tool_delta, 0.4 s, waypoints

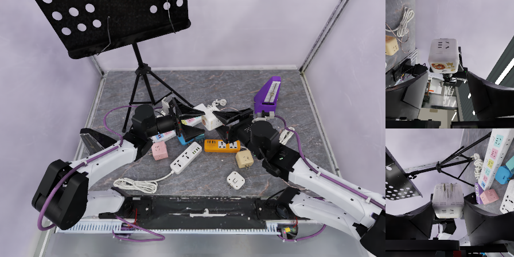R 70 592 369, -49 24 84, 4 97 -25, 57. L 8 583 355, 94 6 34, -3 -97 25, 79. Camera 850, -3 87 49, 100 3 0

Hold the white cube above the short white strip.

R500500500500500500486 L505495526498497499499
